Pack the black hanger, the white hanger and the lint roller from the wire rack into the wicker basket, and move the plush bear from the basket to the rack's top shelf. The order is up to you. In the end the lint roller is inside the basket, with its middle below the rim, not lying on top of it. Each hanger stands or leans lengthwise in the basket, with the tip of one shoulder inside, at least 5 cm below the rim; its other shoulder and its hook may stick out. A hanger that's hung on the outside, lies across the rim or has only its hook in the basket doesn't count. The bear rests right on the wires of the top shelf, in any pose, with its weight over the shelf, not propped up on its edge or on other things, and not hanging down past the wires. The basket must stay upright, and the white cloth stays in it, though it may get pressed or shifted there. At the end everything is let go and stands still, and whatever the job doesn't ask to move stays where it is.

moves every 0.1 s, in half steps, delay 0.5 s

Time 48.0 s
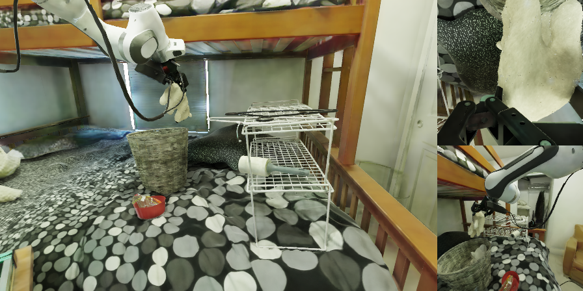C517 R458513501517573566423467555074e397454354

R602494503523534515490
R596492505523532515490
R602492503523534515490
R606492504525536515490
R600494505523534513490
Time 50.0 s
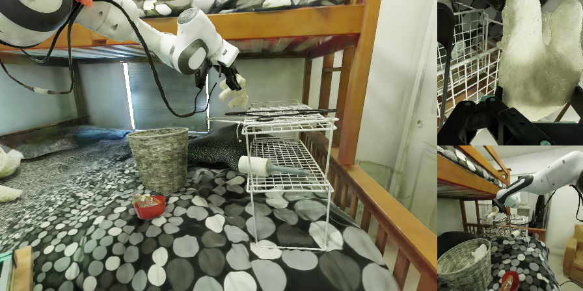C517 R521506492548556567495425566074e412469365

R598498503527528507490
R592498504528526505490
R584498505526522503490
R574498506524520501490
R556500506518514500490
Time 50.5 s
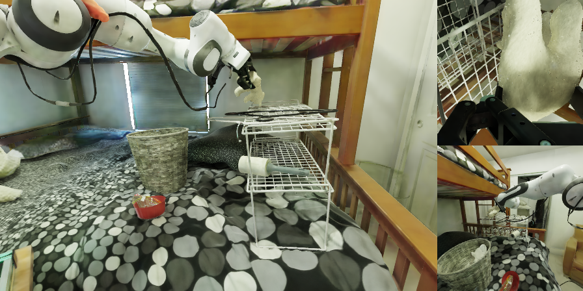C517 R537504490557552564513418555074e418478370

R544510507516510500490
R534516506512508499490
R530518503512506501490
R528520499510506501490
R528520497510506501490
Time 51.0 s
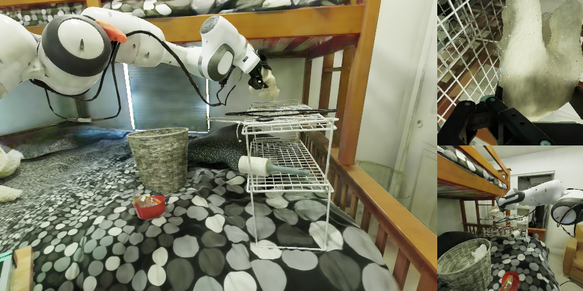C517 R550503489565546561522412542074e425491373

R529518493510506499490
R529518493510506499490
R525514493508506499490
R521508494508504499490
R519504494506504499490
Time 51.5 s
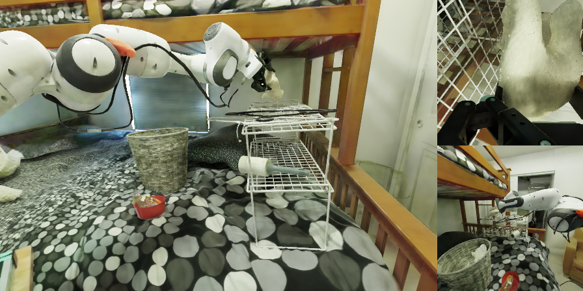C517 R554505490567543561524410537074e429499374

R517504492506504499490
R517504492506504501490
R517504492506504501490
R515504492506502501490
R511504495
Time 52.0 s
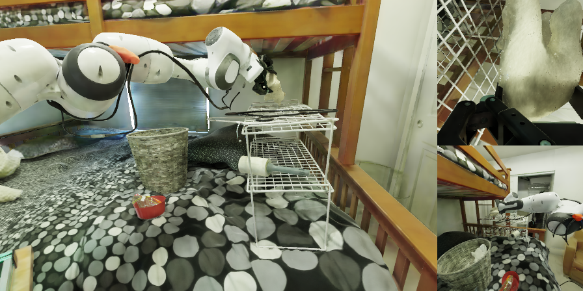C517 R555507491567542560525410536074e431503374

R506502499
hold
hold
hold
hold
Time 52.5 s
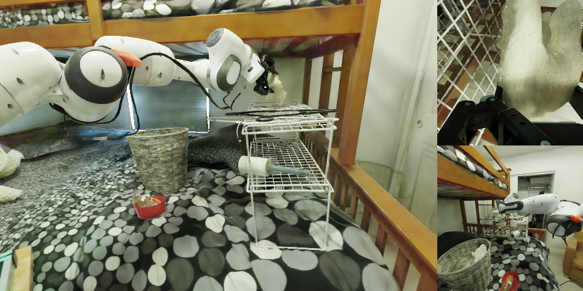C517 R557507490568542560526409534074e432505374

hold
hold
R500500498500500500515
R500500498500500500515
R498500500500500500515
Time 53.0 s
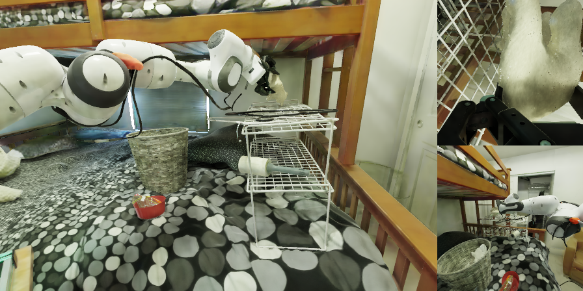C517 R558508490568541561525409533074e433506374

R500500498498500500509
R500500498
R500500498
R500500498
R500500498
R500500498
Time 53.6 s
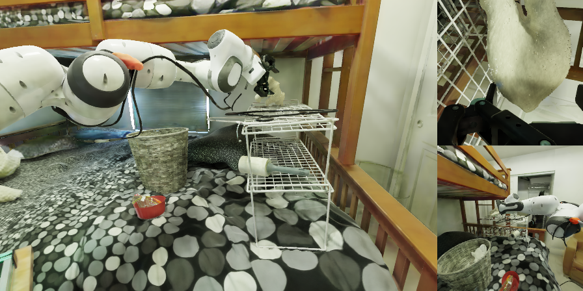C517 R558508490568541561525409533088e433506374

R498500500
hold
hold
hold
hold
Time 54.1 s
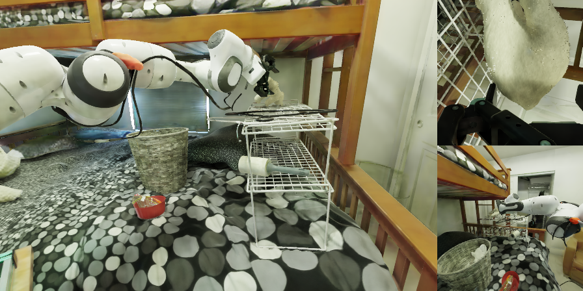C517 R558508490568541561525409533088e433506374

hold
R496518496
R497536490
R494548477
R491554471
R483538450
R477518433
R454500424497502508500
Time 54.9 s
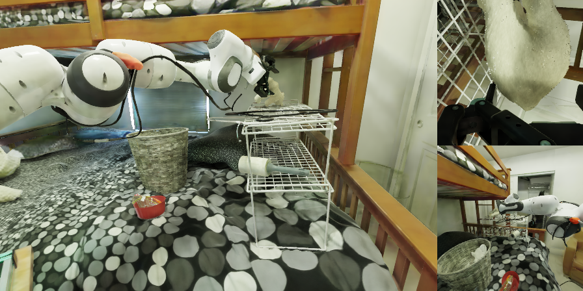C517 R558509489569541560525409534088e432504374

R430488422490502513500
R423488435489502513500
R404490445484502514500
R395494446480504516500
R389500447476506517500
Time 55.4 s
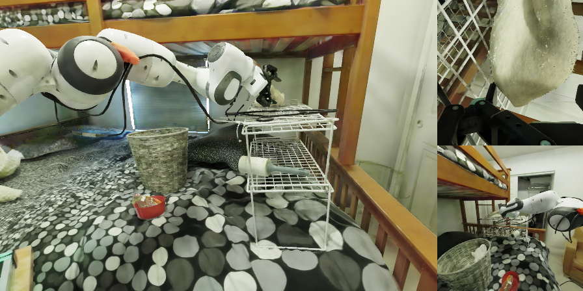C517 R559516482570539560523409534088e428496374

R412506458482506516500
R414506458482508518500
R414508456480508518500
R407504453478510518500
R423500467484508514500
